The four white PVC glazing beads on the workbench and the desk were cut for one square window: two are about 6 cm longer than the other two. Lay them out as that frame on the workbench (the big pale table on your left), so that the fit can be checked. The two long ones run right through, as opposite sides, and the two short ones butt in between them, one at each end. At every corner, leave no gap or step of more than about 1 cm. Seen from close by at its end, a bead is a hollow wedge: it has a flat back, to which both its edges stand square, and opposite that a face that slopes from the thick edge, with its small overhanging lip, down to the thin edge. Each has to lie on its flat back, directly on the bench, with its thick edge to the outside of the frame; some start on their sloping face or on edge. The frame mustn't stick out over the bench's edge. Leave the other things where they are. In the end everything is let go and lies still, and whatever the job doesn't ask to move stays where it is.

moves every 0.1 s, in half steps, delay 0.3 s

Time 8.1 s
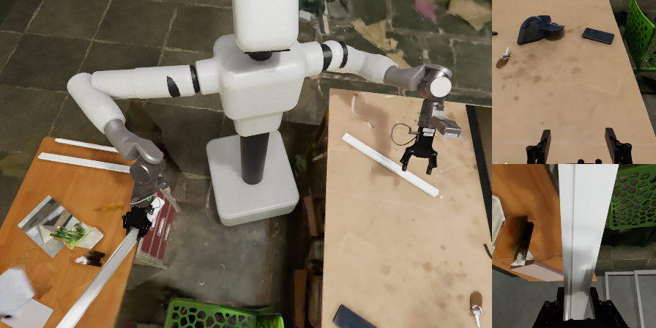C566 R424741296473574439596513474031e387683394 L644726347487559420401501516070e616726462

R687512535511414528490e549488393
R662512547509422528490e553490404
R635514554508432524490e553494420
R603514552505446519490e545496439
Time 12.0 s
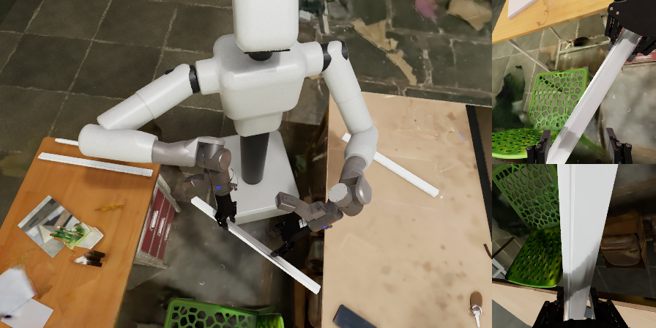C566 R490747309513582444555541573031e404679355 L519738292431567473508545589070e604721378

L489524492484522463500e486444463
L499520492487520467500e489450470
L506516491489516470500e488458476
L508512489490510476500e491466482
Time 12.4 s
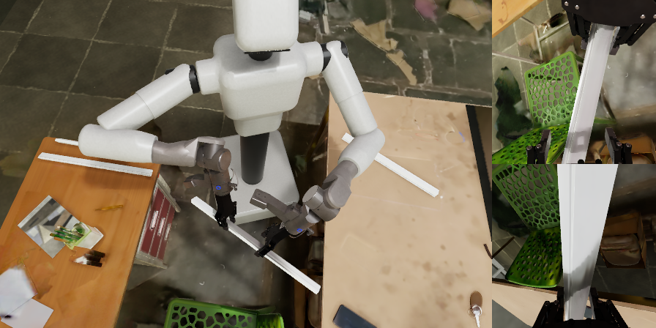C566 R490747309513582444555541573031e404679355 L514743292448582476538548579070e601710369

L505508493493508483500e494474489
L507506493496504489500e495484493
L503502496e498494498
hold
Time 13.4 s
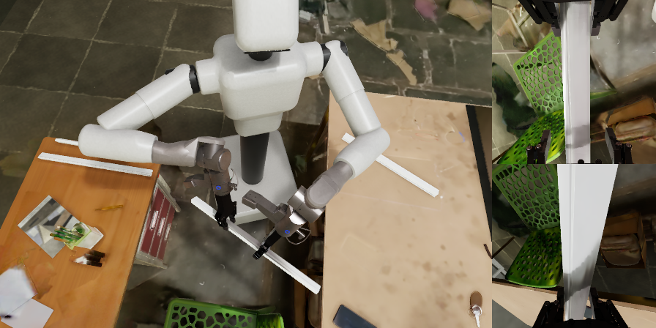C566 R490747309513582444555541573031e404679355 L516746290462589474554545572070e599702364

L500500500500500500460e507482497
L500500500500500500469e507482497
L502500500500500500469
L500500500500500500469
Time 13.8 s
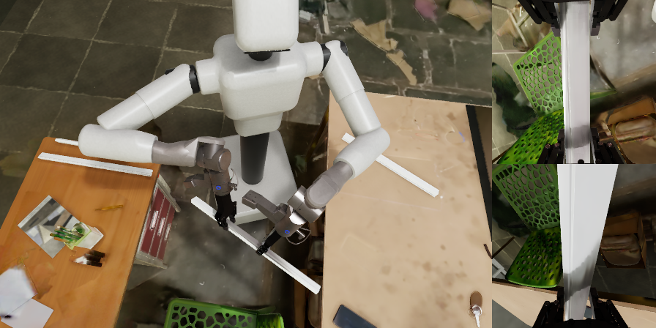C566 R490747309513582444555541573031e404679355 L515746290462589474554545572031e599701364

hold
R500500500500500500525
R500500500500500500525
R498484512500500500521
R496468524500500500505e495458507
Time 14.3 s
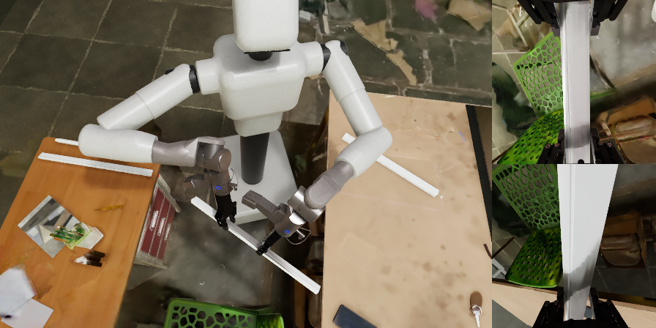C566 R490747309513582444555541573033e404678355 L516746290462589474554544571031e600700364

R496472513e497462506
R496484497
R498496498
hold
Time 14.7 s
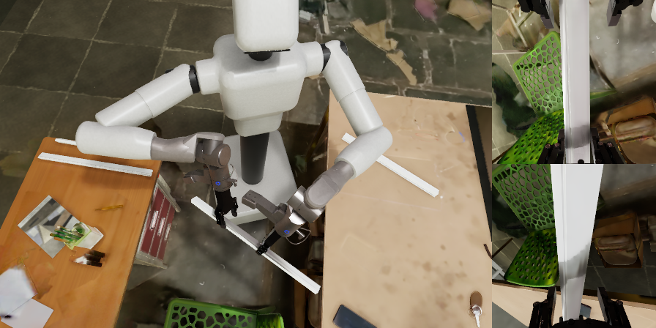C566 R490743312513582445555541573054e404675356 L515746290462589474554544571031e600700364

hold
L523512498502500498490e510500504
L585544488509494493490e530498513
L674584482519486485490e558494528
L758612490526478480490e581488547
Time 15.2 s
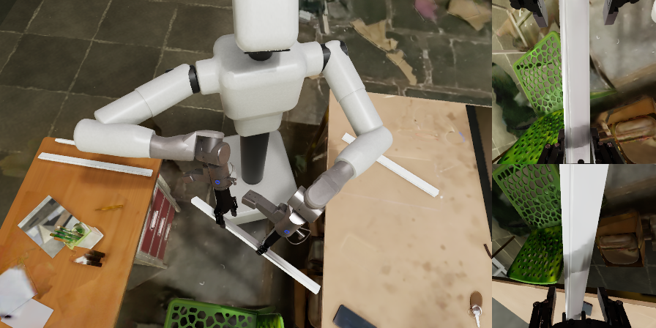C566 R489742311513582444555541573054e404674356 L516747290462589474555544571031e602699365

L822620515530472481490e597484563
L712574519518480489490e562490543
L728564546520476489490e560488551
L782568592525474494490e573482572
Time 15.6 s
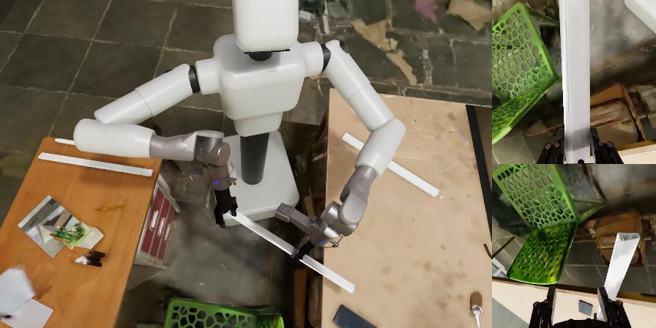C566 R489742311513582444555541573054e404674356 L562767289473595486549526583031e614698372

L739554572520472489490e557486559
L719536595517474493490e548486561
L725526631516476501490e552482576
L698522608513474494490e542486562
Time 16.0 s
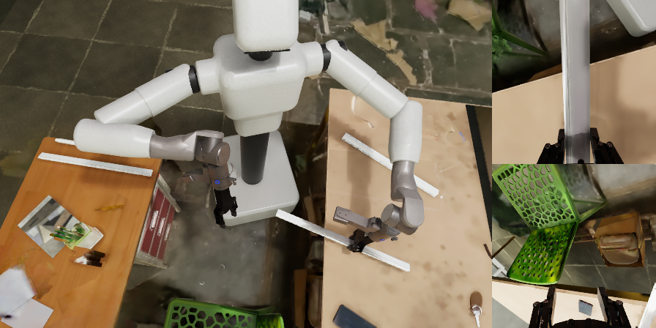C566 R489742311513582444555541573054e404674356 L612779302482598496533510594031e628695385

L649510603509478495490e531486554
L621502600506484501490e526486551
L625504599509482495490e522490547
L549502543504492499490e507496517
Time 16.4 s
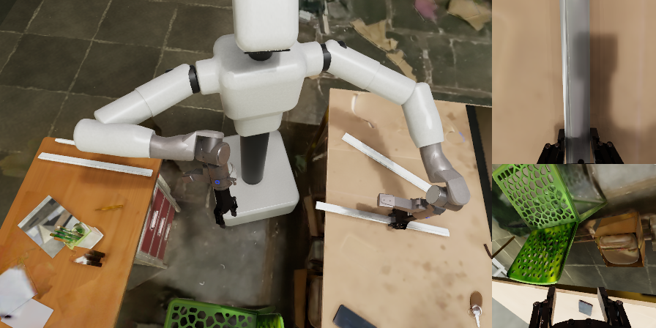C566 R489742311513582444555541573054e404674356 L643782322480598500522504597031e636692396

L501500504
hold
hold
hold
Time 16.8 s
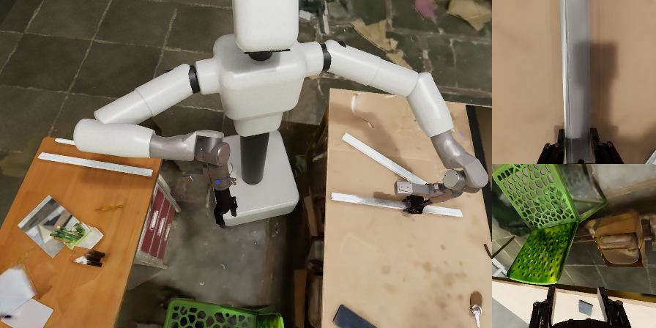C566 R489742311513582444555541573054e404674356 L659783334482598503514500599031e638690402

hold
L498504502
L498508502502500498490
L498512502
L498512502504502499490
L502512502e493494481
L500512500504500499490e493490481
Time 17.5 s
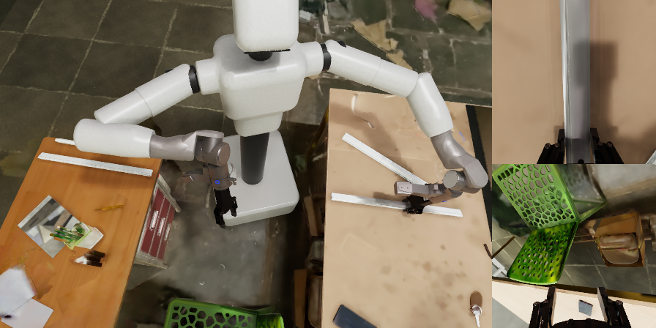C566 R489742311513582444555541573054e404674356 L658783334482598503514499599031e638690401

L504508503
L502504500
hold
hold
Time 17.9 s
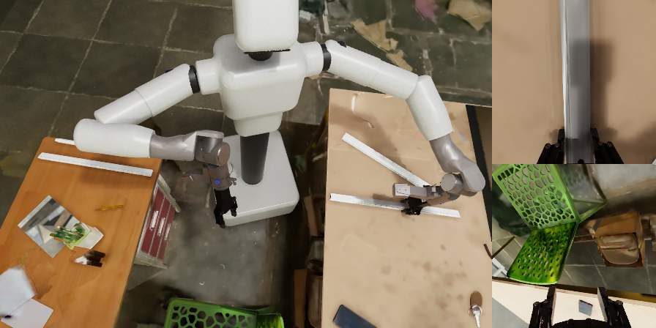C566 R489742311513582444555541573054e404674356 L658785334483598506514497599031e637690398

hold
hold
L500502502500500500524
L500502502500500500524
L498466502500500500520
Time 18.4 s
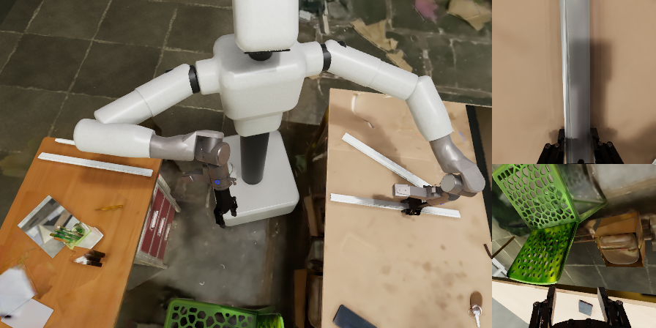C566 R489742311513582444555541573054e404674356 L658785334483598506514497599031e637690398

L500430502502500500505
L501444494e508466510
L499478492e502480500
hold
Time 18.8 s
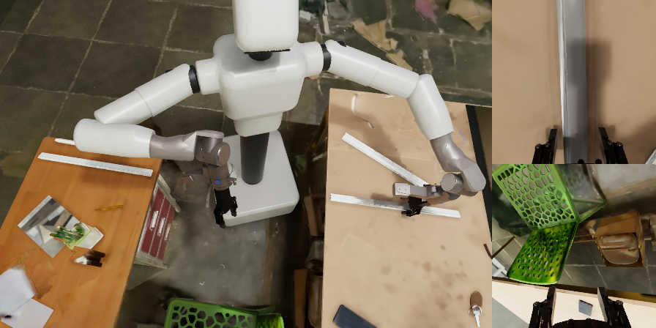C566 R489742311513582444555541573054e404674356 L658780336483598508514495599052e638688399

hold
hold
hold
hold
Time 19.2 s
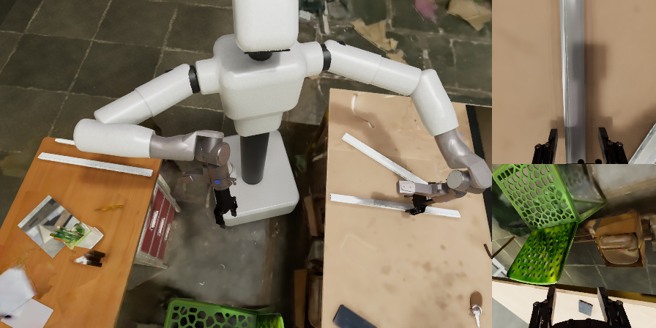C566 R489742311513582444555541573054e403674356 L658777335483598507514496599052e638685400

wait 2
R494502497500504498500e497502504
R479506490503514494500e487506514
R454514482506530489500e474510530
R428522473507544483500e463516548
R402532471508556477500e454522567
R377540472510568475500e449524582
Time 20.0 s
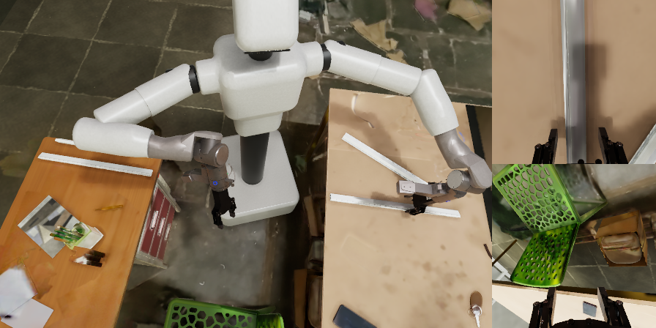C566 R487743310512582445561538569054e402674359 L658777335482598507514496599052e638685400

R351548480511580473500e451526595
R329554493509588473500e454526610
R307562515509596473500e462526623
R290566539506602477500e473522633
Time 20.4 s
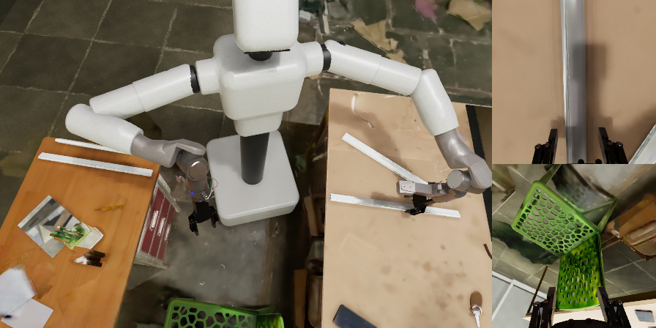C566 R466749305503584446590521538054e393678373 L658777335482598507514496599052e638685400

R283570568505604481500e484522637
R289568595503604482500e498520640
R296566625504606487500e511514638
R308568657506604491500e524510632
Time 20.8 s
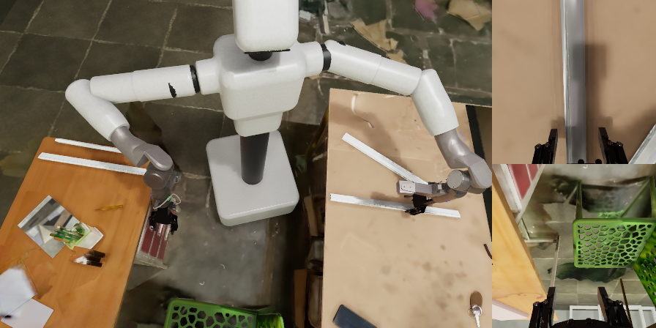C566 R422763311482588457593501463054e387684400 L658777335482598507514496599052e638685400

R331562676505598495500e533504626
R360554687507590497500e541500613
R389544684506582499500e544498599
R418536670506570501500e542498583
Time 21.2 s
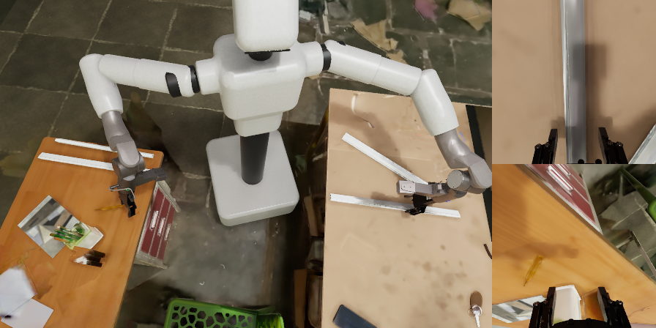C566 R383776339465591478543495410054e390686426 L658777335482598507514496599052e638685400

R442528646506556501500e540496564
R462520611504542501500e531496546
R478510569504526501500e518496525
R491504531502510500500e507498509
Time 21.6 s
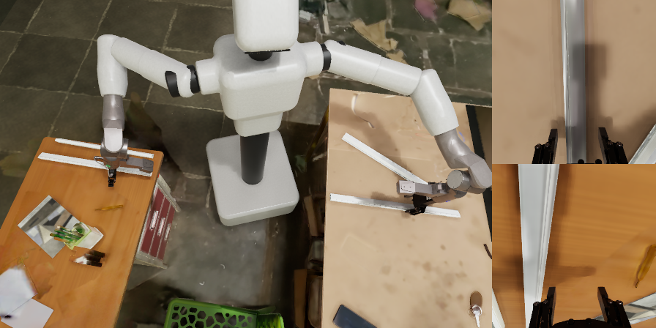C566 R366783372460592501494498400054e397687443 L658777335482598507514496599052e638685400

R496500510
R497500504
R497500504
R497498504
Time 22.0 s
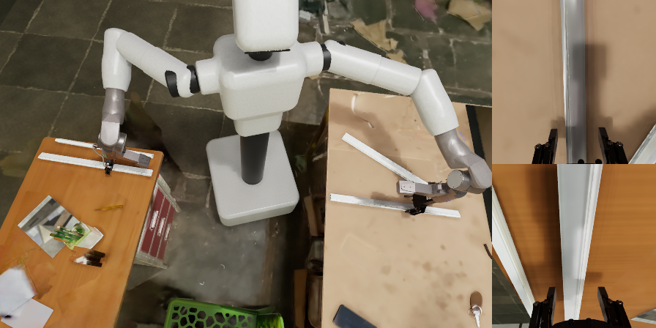C566 R363785381460592506483499401054e400686447 L658777335482598507514496599052e638685400

R497498504
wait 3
R500504500
R500508500
R500512500e513538508
R500512498e518548511
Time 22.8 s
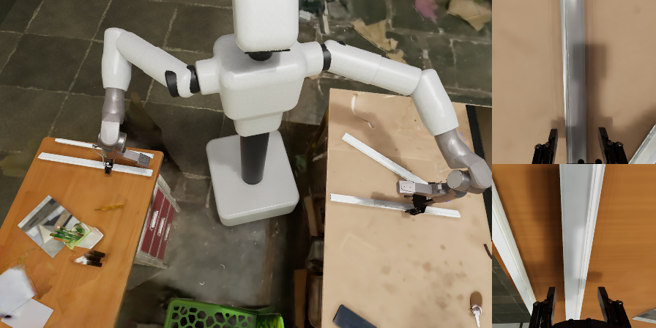C566 R363785381460591506483500401054e401687448 L658777335482598507514496599052e638685400

R505514497
R503512496
R500512498
R500512498e508526501
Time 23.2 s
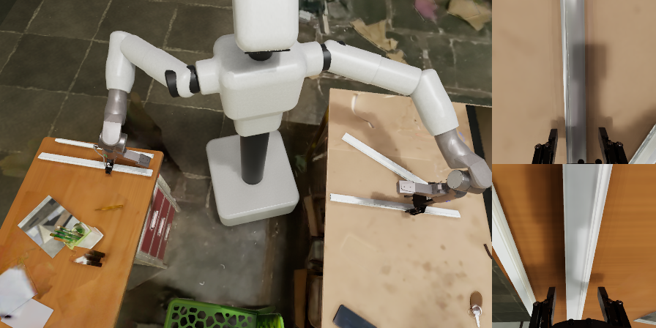C566 R363787382460591507483500401054e402691449 L658777335482598507514496599052e638685400

R501510496e510530502
R505512497500502500500
R502512498
R502512498
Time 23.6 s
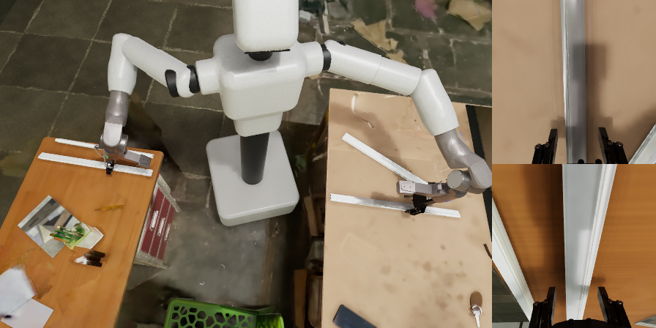C566 R363788382460591507483500401054e403694449 L658777335482598507514496599052e638685400

R500510498
R501510496
R501510496
R501506496
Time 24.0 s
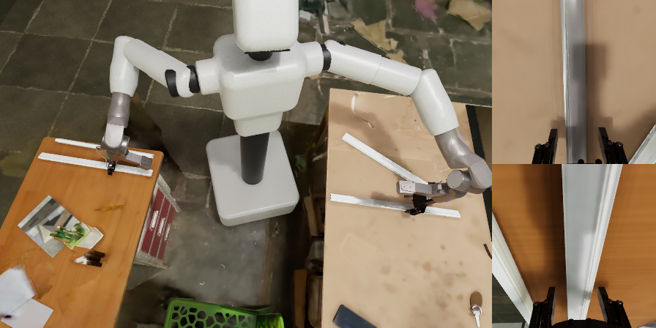C566 R363791382460591508482500402054e404696449 L658777335482598507514496599052e638685400

R501502496
R499502496
R499502496
hold
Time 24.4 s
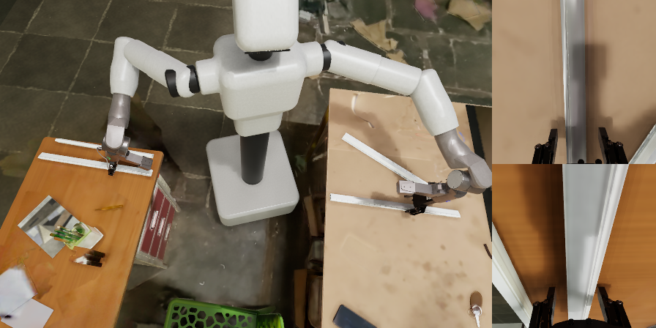C566 R363792382460591508482500402054e404697449 L658777335482598507514496599052e638685400

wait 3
R500500500500500500460
R500500500500500500460
R500500500500500500460
R500500500500500500470
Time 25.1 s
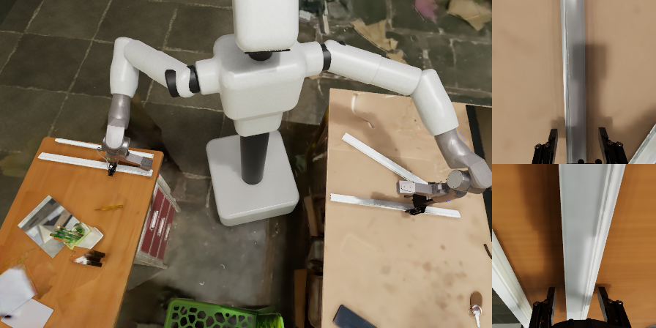C566 R363792382459591507482500402042e404697449 L658777335482598507514496599052e638685400

R500500500500500500470
R500500500500500500470
R500474500
R500450500
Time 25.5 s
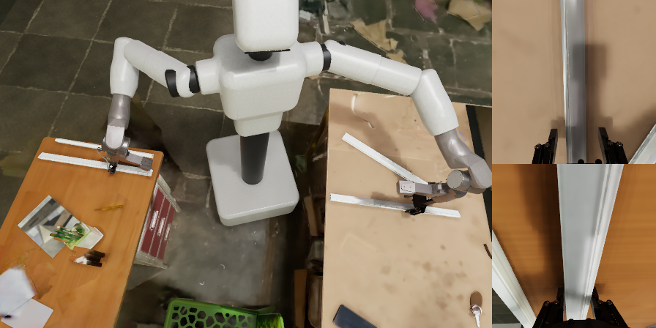C566 R363792382459591507482500402031e404696449 L658777335482598507514496599052e638685400

R500426476491502515490
R502416456485504528490
R510414443483502529490
R510416443483502529490
R511414439482502531490
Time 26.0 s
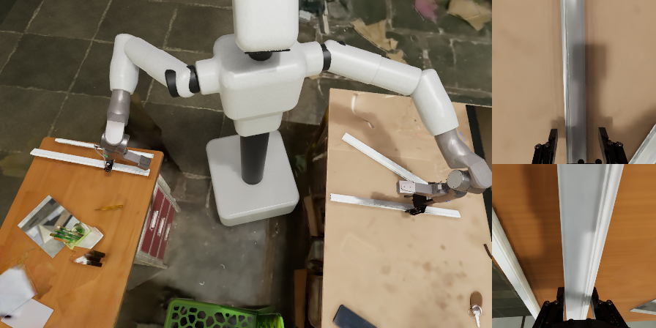C566 R363779377451587503481493402031e404695450 L658777335482598507514496599052e638685400

R511414437482502531490
R509452459489498516490
R506486491501494504490e490482488
R501500506
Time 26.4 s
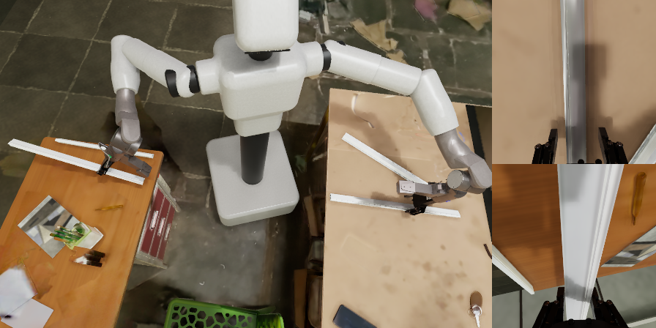C566 R364761365432573495480475405031e401693447 L658777335482598507514496599052e638685400

hold
hold
hold
R501498492500496502490e497500495
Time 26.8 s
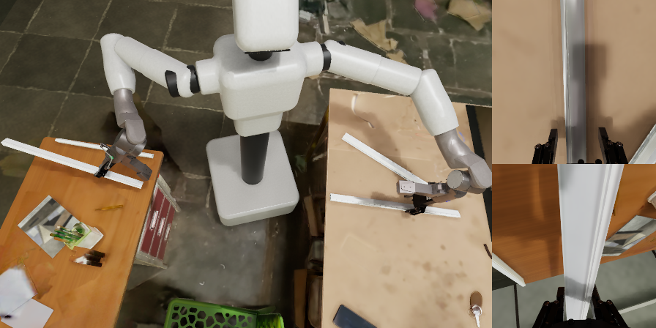C566 R365759363431572493483475405031e398688444 L658777335482598507514496599052e638685400

R507492463501484504490e489498482
R519484424503468507490e476496463
R536474386505452509490e467494444
R557466358504438513490e462492428
R585462336505426515490e461490412
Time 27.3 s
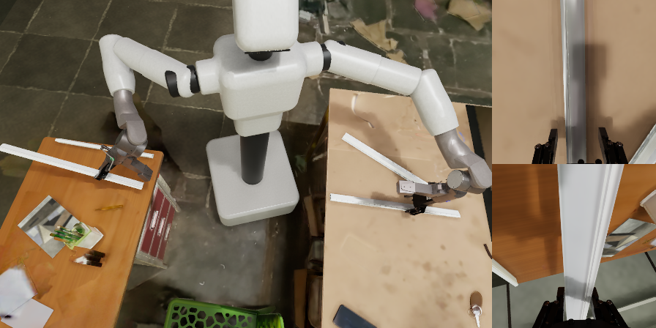C566 R366758356430570486494476403031e396688440 L658777335482598507514496599052e638685400

R617462330507418517490e463488396
R652462327507410519490e468486383
R686466342509404520490e477486374
R714472365508402522490e488486368
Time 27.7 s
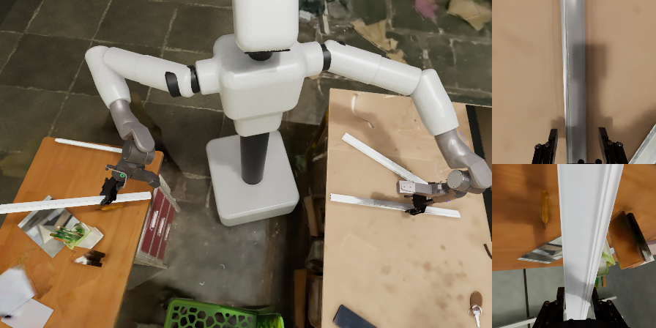C566 R382751325438565455545482412031e389686423 L658777335482598507514496599052e638685400

R734478394508402524490e502486362
R745486431510402524490e514486362
R746492466512404526490e527488369
R733502500510408526490e538490375
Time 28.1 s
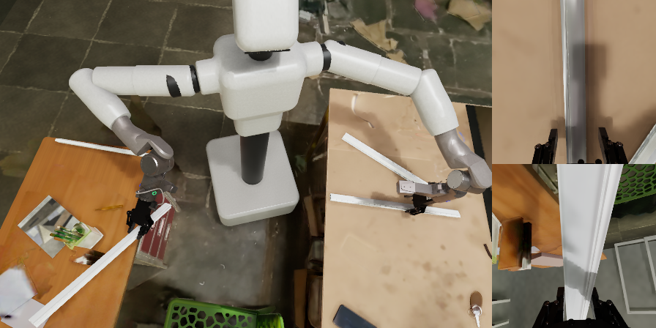C566 R424745296471561427593498462031e387683398 L658777335482598507514496599052e638685400

R715504525508414526490e546488386
R685504542506422525490e550488397
R659504552504432523490e552492412
R628506555504442521490e551494426
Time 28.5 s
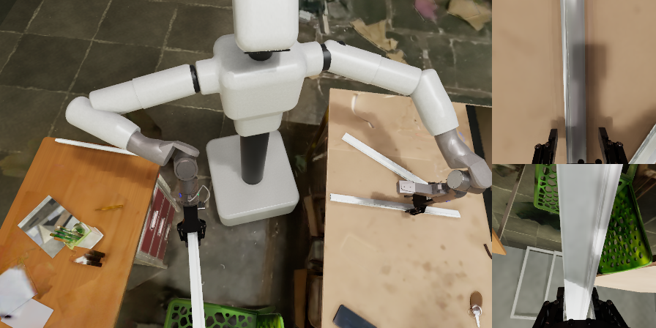C566 R471745295509566425594518528031e393681374 L658777335482598507514496599053e638685400

R603506552503454517490e545496441
R570506541502468513490e536498458
R540504525501480508490e520498477
R516502511500492502490e508498491
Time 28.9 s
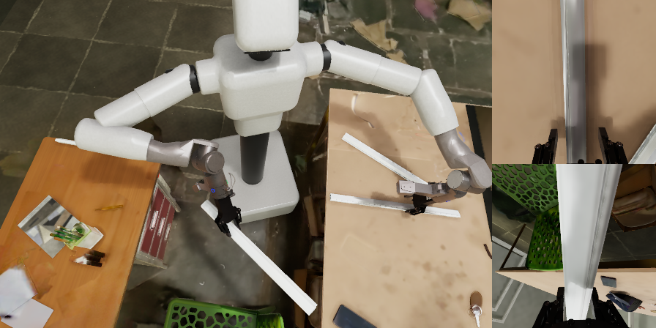C566 R498747305528571436571530564031e401679358 L658777335482598507514496599053e638685400

R506500503
hold
hold
hold
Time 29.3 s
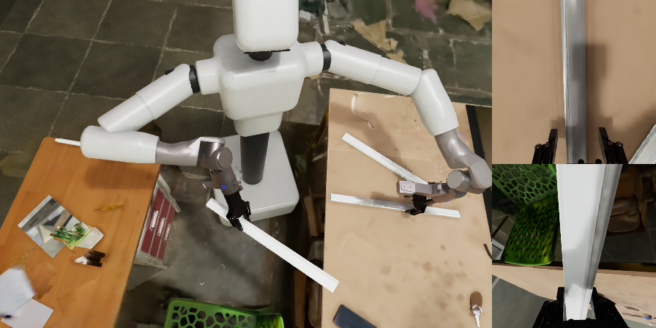C566 R503748308531572439564532570031e405679354 L658777335482598507514496599053e638685400

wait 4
L473490469496504501500e495498491
L395460392485514504500e484490463
L283410310472530507500e464480427
L331428361479526506500e471484444
L282396365476532508500e461476434
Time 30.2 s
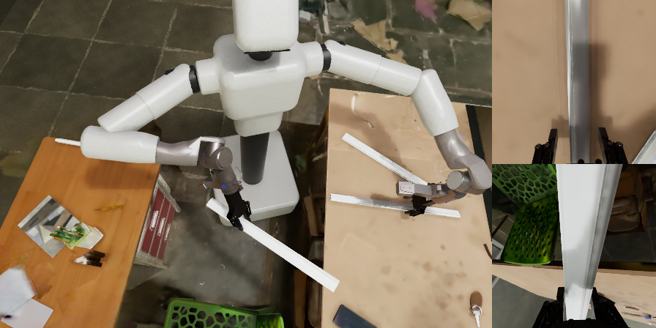C566 R503747308532572438564532570031e405679354 L651774327482598504516499599053e637684397

L195346362470540509500e439464416
L242372394474538510500e449470434
L253368449474536508500e447466444
L228352479473534505500e435460442
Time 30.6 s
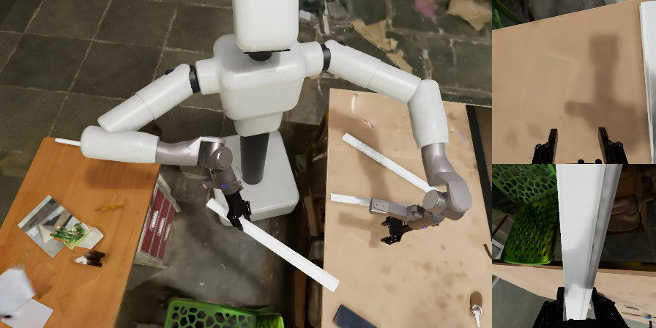C566 R503747308532572438564532570031e405679354 L602752295476596490537519591053e629679385

L276382491479534506500e445468452
L343416517485526504500e457476468
L391440518489514502500e467482478
L416456518491514503500e476486484
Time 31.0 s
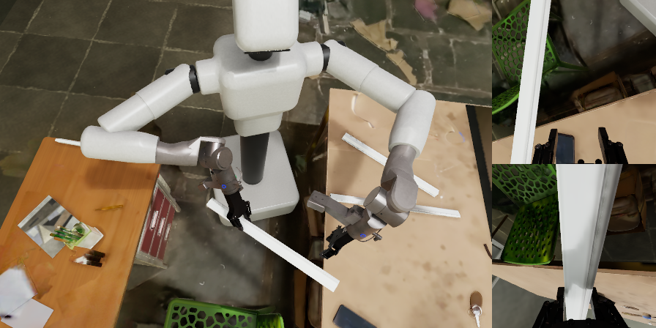C566 R503747308532572438564532570031e405679354 L553726289467592481556536575053e618673373

L481490505
hold
hold
hold
